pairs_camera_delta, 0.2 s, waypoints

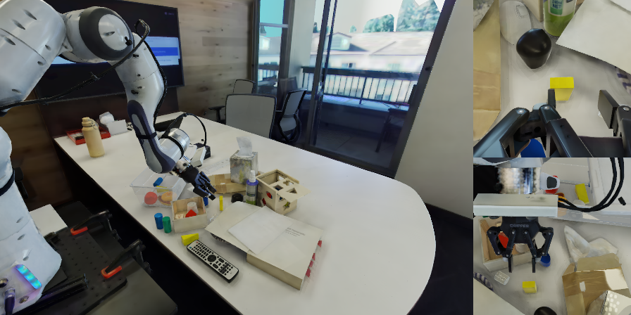R -100 155 978, 68 66 32, 1 42 -91, 48. Camera 647, -1 -90 -43

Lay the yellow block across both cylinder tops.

position x=+5 y=+3 z=+12 rotation rx=+0.0 ry=-3.1 rz=+0.7 grip=-1
